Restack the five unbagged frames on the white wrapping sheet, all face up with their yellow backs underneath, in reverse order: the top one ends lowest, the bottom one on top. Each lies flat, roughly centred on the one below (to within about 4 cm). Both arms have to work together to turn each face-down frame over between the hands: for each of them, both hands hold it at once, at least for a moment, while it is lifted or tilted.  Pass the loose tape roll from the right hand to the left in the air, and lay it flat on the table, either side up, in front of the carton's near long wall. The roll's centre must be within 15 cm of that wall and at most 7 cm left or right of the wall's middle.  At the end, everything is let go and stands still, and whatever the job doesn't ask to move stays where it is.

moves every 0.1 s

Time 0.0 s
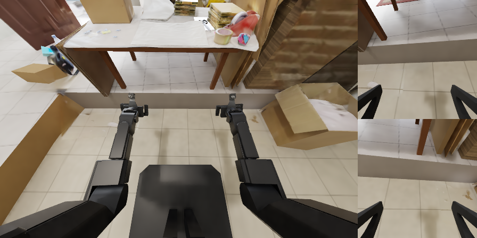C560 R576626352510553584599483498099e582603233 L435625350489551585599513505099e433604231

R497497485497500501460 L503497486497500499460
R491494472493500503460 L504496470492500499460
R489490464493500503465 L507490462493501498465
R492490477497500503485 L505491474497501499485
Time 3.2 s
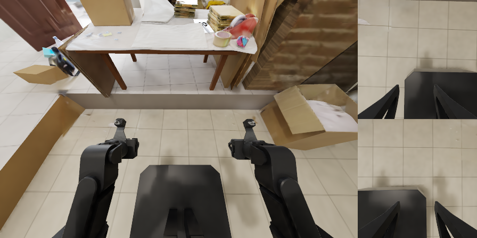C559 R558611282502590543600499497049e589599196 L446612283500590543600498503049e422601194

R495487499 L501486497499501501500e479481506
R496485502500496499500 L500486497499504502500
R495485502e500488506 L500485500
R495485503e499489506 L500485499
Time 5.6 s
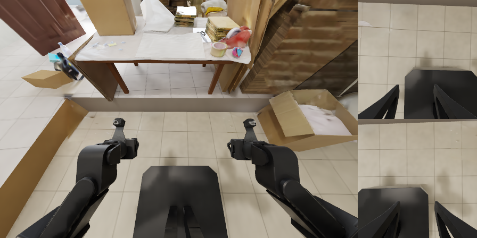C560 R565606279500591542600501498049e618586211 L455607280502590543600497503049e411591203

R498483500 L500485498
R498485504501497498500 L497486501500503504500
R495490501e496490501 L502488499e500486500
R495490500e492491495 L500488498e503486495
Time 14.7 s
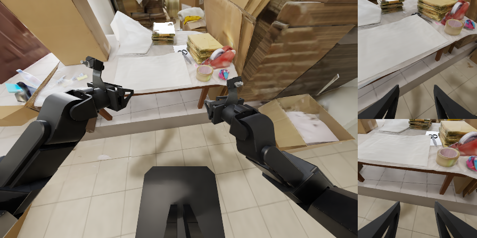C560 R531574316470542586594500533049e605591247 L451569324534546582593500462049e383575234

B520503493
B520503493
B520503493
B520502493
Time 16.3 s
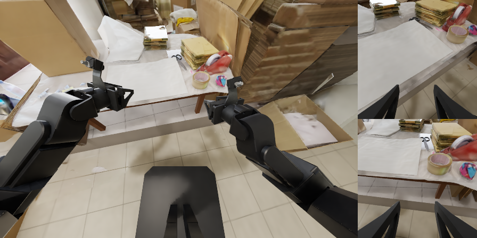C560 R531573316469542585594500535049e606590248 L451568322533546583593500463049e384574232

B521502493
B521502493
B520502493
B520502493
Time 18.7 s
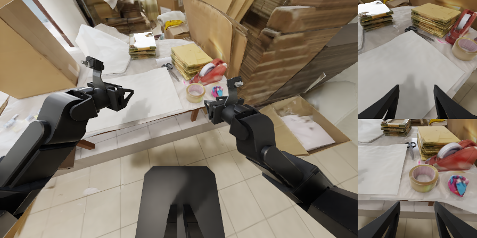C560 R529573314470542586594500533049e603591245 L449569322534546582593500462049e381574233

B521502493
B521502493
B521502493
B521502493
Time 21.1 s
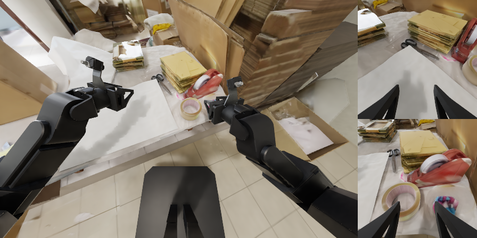C559 R533574317469542586594500534049e607592249 L453569325534546582593500463049e385575235

B520503493
B521503493
B521503493
B521502493
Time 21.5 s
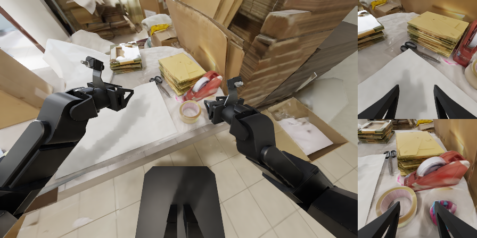C559 R536572318470542586594500533049e611589249 L456567326534546582593500462049e388573236

B521502493
B520502493
B520502493
B520502493
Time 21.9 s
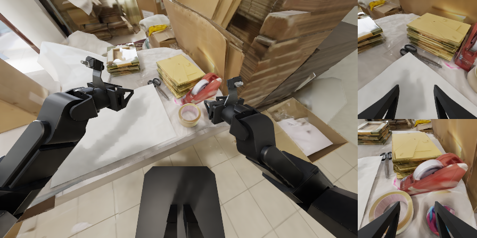C559 R532573316469542586594500534049e607590247 L453568323533546582593500463049e385574233

B520502493
B516502495
B511501497
B506500498
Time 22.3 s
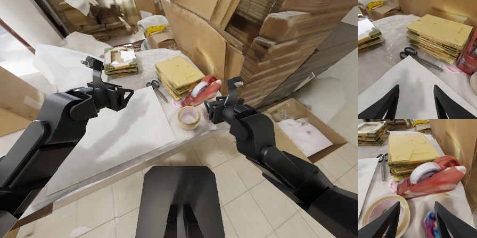C559 R532573318468542585593500535049e608590250 L452568324532546583593500464049e386574233

hold
hold
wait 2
R496500496498493497500 L500493492500503492500
R491501492496486493500 L500487485500506485500
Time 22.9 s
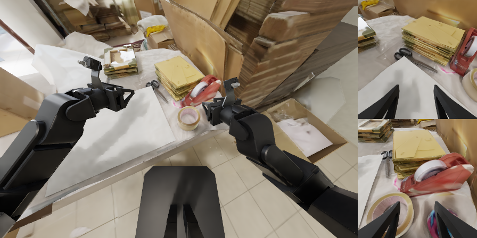C559 R530575316463545581591500542049e609589251 L453567322539543581592491461049e386573230

R495498493497484491500 L494485481500505485500
R493496492497483492500 L497481480500505484500
R492496491497483492500 L497480479501505484500
R491497491497483492500 L498480479502506484500
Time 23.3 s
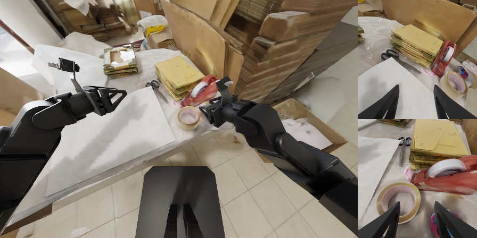C559 R526575313450555567577494564049e616581258 L452561314556532577583468453049e384570217

R493497491498483492500 L497482480501505484500e507504469
R493500491496483491500 L497483481500505484500e511507471
R495502494496484491500e507483515 L496483483500504482500
R494503496497484492500e504484515 L496486483499504481500
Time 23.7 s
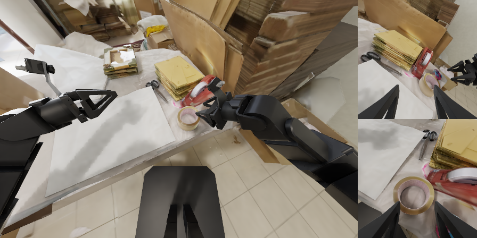C559 R521575307440564548555491583049e620573264 L453554305570517570567452444049e386571206

R497506498496486491500 L494487484499503482500
R499505500496486490500 L494487485499503482500
R497508498495485491500 L495487484499504481500
R498511499495485491500 L494488484499504481500
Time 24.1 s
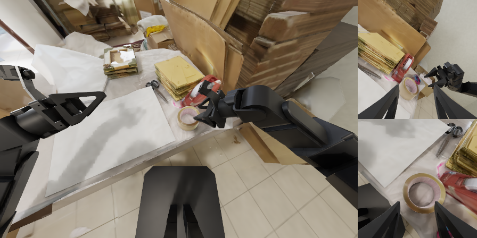C559 R518577304438573529533491594049e620568271 L452547297578498563548437439049e390573198

R499513500495485491500 L494488484499503481500
R499513501496485491500 L494488484499503482500
R500509503497492494500e501481516 L496493491499502489500
R500508503497494495500e500480516 L496495492499501490500
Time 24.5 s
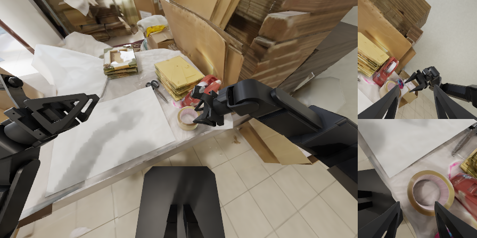C559 R517581303441580514514493599049e619562278 L452542291579482558530429437049e394574192

R500508497497490494500 L496491490499502488500
R501509500497491493500 L496493489499502488500
R501506502497495496500 L498495494500501493500
R499504502498496497500e499486511 L498497496500500494500
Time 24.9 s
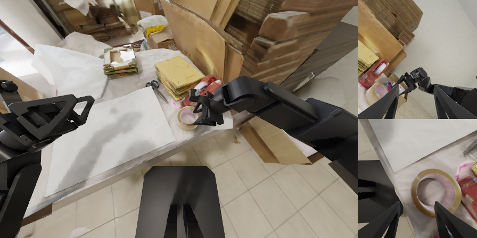C559 R517584302445584505503496600049e618558282 L451540288579473555519426436049e396575190

R499505500498495497500e499484512 L498495494500501493500
R501504501498495496500 L497495494499501492500e503498492
R501505501498496496500 L498495494499501493500e502497493
R500505500498495497500 L499497494499501493500
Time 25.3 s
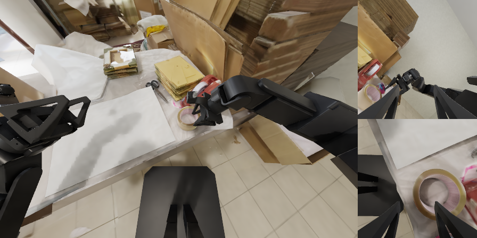C559 R516585301448585499495498600049e617555285 L450538286578467553512424436049e397574188

R498504499498495497500 L499496494499502493500
R500503502499497497500e498485510 L499497496499501495500e501497496
R499501501e500486508 L500499498
R502501502
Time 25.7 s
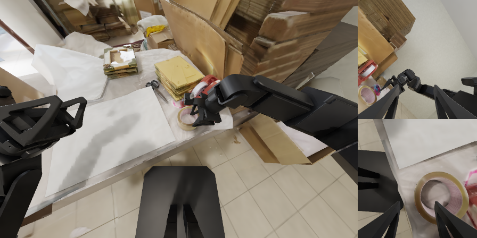C559 R515586301450587496490498599049e616552289 L450537284577464553508424436049e397574187

R502502500
R502502500
R502502500
hold
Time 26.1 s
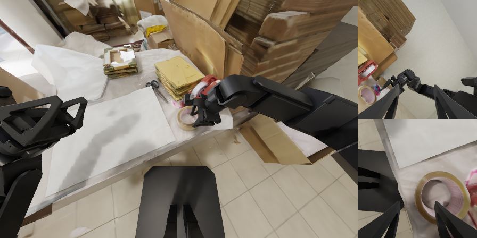C559 R515586301450587496489499599049e616552289 L450537284577464553508424436049e397574187

hold
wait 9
R497512501
R495522501
R495526500 L501499500
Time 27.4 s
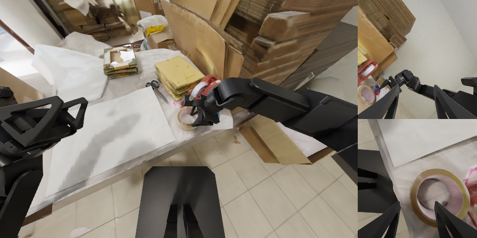C559 R516591303451587497491498600049e616553288 L450537284577463553507423436049e397574187

R493524495
R491518496 Le494493501
R492515496 Le492491502
R494510495
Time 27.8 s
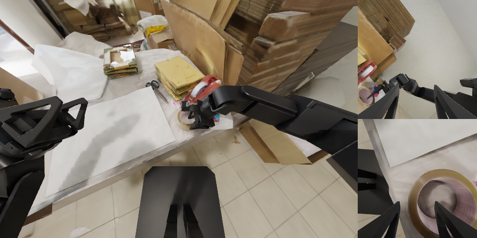C559 R514597303451587497491499600049e614556288 L450537284575462553506423436049e397573186

R495509495
R494509496 L500498501
R493510495
R494510495 Le490489502
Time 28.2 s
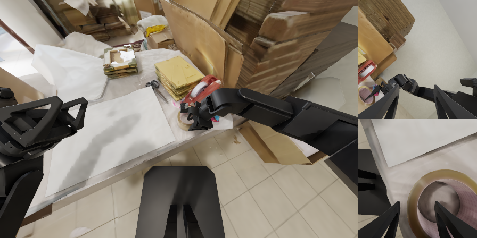C559 R513600303451587497491499600049e613558288 L450537284576462553506424436049e395572187

R494509495 Le490488502
R495508495 L501502500
R495506495499499501460
R496504496499499501460
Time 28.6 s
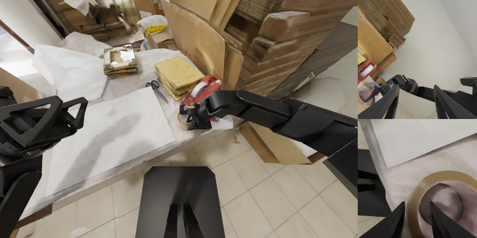C559 R512601303450587496491499600026e612559287 L451537284577463552507424436049e393570187

R496503496500500500465
R497503496500500500484
R497503495500499500484
R497503495499499500484
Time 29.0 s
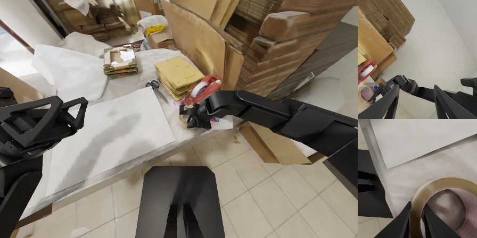C559 R512601303450587497491499600017e613559287 L450537284576462553507423436049e393570187

R497502495
R497502496
R497503496
R497503496
R497502496
R497502496
R497502496
R497502496
R499487496498500505490
R500472496497500511490
R502461500499501514490
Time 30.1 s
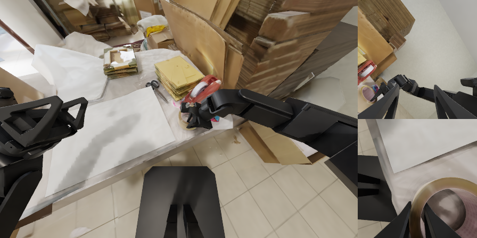C559 R512597301443582493491503600017e614558286 L450537284576462553507423436049e393570187

R504470503501502508490
R499469498501500510490 Le493491502
R494460496499500515490 Le491489502
R496461498501501514490
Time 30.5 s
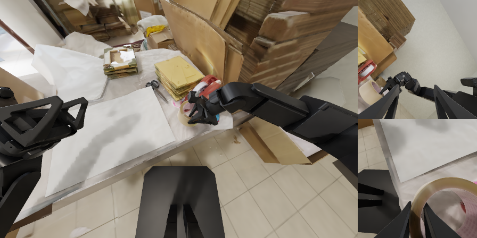C559 R512586301431572492493504600017e618556283 L450537284576463553507423436049e391567187

R492466496501501515490
R483464490499501519490
R478464487498501520490 L499498500e493490502
R477466485498500520490 Le491488503
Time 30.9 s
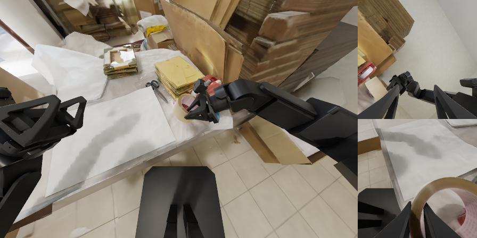C559 R506575300416554493496505600017e620558280 L450537284576462553506424436049e391567187

R475464485498500521490e489524492 L501502500
R475463484498500522490e486527492
R475464484497500522490
R477466485498500521490 Le492489503
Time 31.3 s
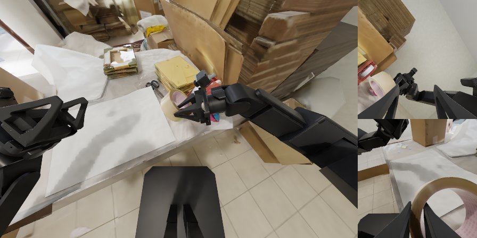C559 R497563295404528493495510599017e615568278 L450537284576462553507424436049e389565188

R476467485499501522490 Le490487504
R476469483498501521490
R476472482497500521490
R476473483499500521490
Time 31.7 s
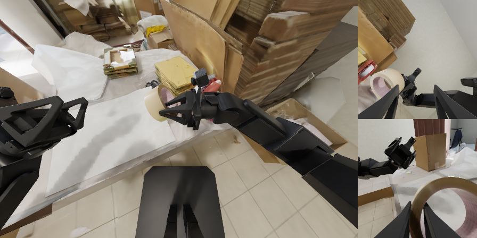C559 R487554290400500494494513599017e606579275 L450537284576463553507423436049e387562188

R476476484498501521490 Le492489504
R476478485497502521490 Le491487504
R476481485497501521490
R476484486496501521490
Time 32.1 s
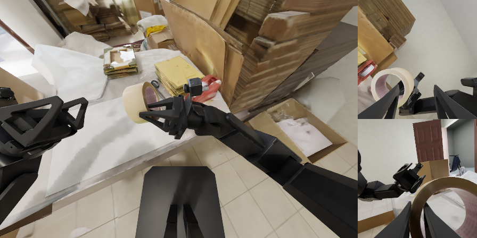C559 R478546284405470497492514599017e592591268 L450537284576463553507423436049e385560189

R475488488496502520490e456530475 L514498501
R475490487496501518490e456526475 L527498502e497507517
R483492491496500512490 L526491498503502497500e496505517
R493496497498500504490 L526488494503504498500
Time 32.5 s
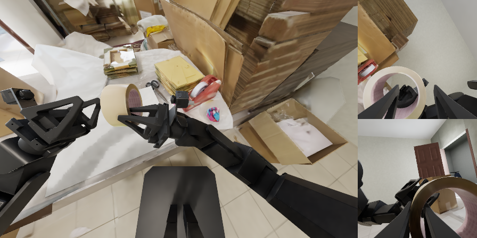C559 R470544280412452500490518598017e579600261 L457540287575464556508422438049e385563193

R500497499 L524492497502502500500
R501497500 L523489495503503499500
R501496500 L517488494503502498500
R501497500 L514490495503501499500
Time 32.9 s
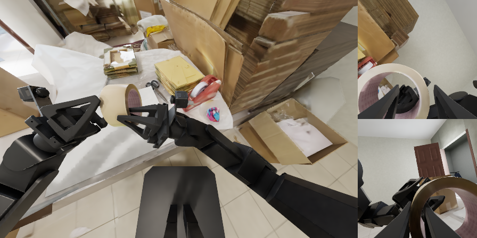C559 R470544280412452500490518598017e579600261 L464540287577466554509422438049e385566198

R501497499 L513490495503501498500
R501497500 L512490496503501497500
R501498500 L511490496502501497500
L510491496502501498500e501504507
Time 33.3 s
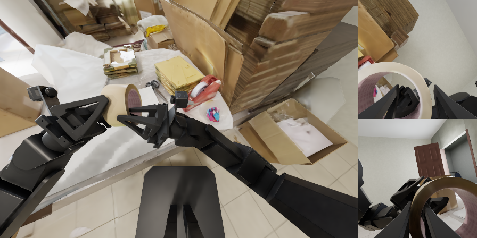C559 R470544280412452500490518598017e579600261 L467540288577466554508422439049e386568200

L510490495503501498500
L509491495503501498500
L506490495503501498460
L504490496502501498460
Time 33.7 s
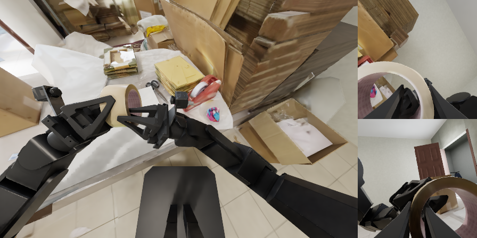C559 R470544280412452500490518598017e579600261 L469540288577465554508422438029e386570202

L503490496502501498465
R499496500 L503493495501501498478
R499496499 L503493495501501498478
R499496499 L503493495501501498478
R499496499 L503493495
R499496499 L503493495
R499496499 L503494495
R499496499 L503493495
R499496499 L503493495
R499496499 L503494495
R499496499 L503494495
R499496499 L503493495
R499496499501500501528 L503493495
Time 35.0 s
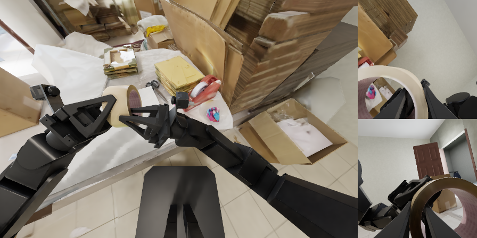C559 R470545281412452501491518598019e579600260 L469539288577465554508422437023e386570202

R499496499501500501528 L503494495
R499497499500499501524 L503493495
R501499500500500500506 L501494497
L500496499
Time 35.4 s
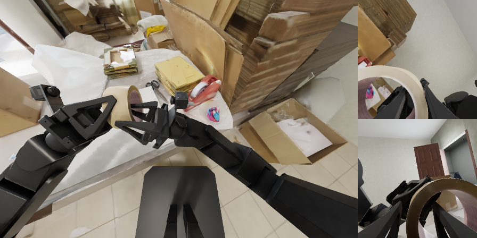C559 R470544280413451500490517598044e579600260 L470538287577464553507423437023e386570202

L500497500
L500497500
R515499501 L490498499
R530499503 L481499499
R539500504 L474506503498498503490
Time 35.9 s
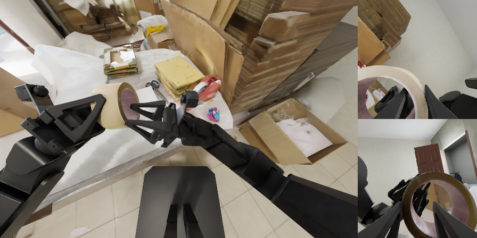C559 R477544281413451500490517598044e585598260 L467535284576459551503424435023e386567199

R531500504505502498515 L467514507496496508490
R523499502507503497515 L462516507495495512490
R518498503507503497509 L463517507494495512490
R513498502510503497500 L463516506495496512490
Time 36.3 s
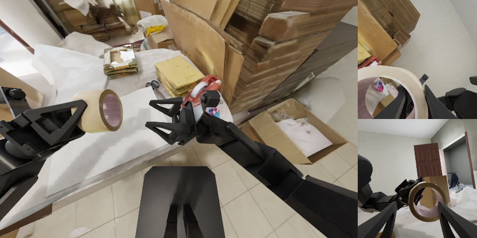C559 R485545282411454499494510599059e595595259 L455540284578471555514422439023e382555190

R508499503512504496500 L460516506495496513490e490460486
R506497504512504496500 L458518508494495514490e492461486
R505497502507502497500 L472513508496496509490
R505497502508503497500 L471510507497496508490
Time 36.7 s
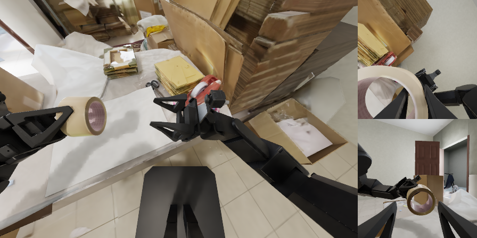C559 R487545283409459498498498600059e598593260 L444545284579484559526422443022e380544185

R505498502511504496500 L465512504496496511490
R507498503512504496500 L456516506495494513490
R505497502508502498500 L470510507497495508490
R505497502508502497500 L469509507497495508490
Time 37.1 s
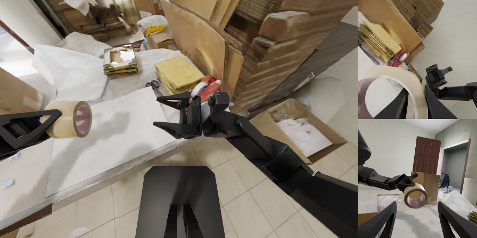C559 R488545284407463496502485599059e600591261 L433549284578497562538424448022e381540181

R505498502511504496500 L464512504495496510490e498481496
R507497504513505496500e507494502 L454515506494494512490e498479495
R505497501507502498500 L469510506496496508490
R505497502507502498500 L470507506498496508490
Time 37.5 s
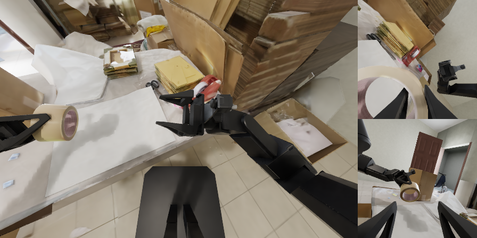C559 R490545285405468496506473596059e602590262 L422553284575509565549426454022e381535178

R506499502511503496500 L466510504496497511490
R507498504513505495500 L455513506495495513490
R505496502508503497500 L468509506497496509490
R505496500507502498500 L469508506497497509490
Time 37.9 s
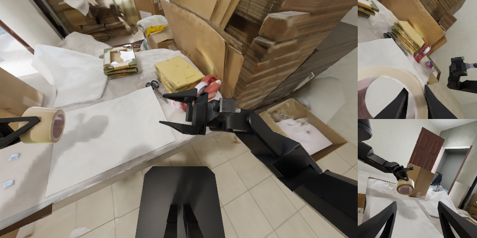C559 R491546286404472497508461592059e604588263 L412557283572520567558430459022e382533177

R506498502510503496500 L465511503496497512490
R507498503512504495500 L455513505495495513490
R505496502509503497500 L468507505497496508490
R504496501508502498500 L469507506497497509490
